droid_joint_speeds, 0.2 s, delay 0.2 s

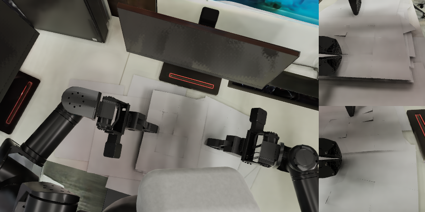R joints -4 -37 20 -100 -112 64 -40, 285 -90 26, 3 59 -81, -4 -81 -59, 0. L joints -6 41 -23 -99 -65 -64 -41, 288 99 30, 0 -58 -82, 0 82 -58, 0. Camera 146 54 1129, 21 5 -98, 22 -98 0

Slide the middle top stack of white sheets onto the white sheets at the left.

[0.00, 0.00, 0.00, 0.00, 0.00, 0.00, 0.00, 1.00, -0.01, -0.02, -0.01, 0.03, -0.05, -0.01, 0.04, 1.00]
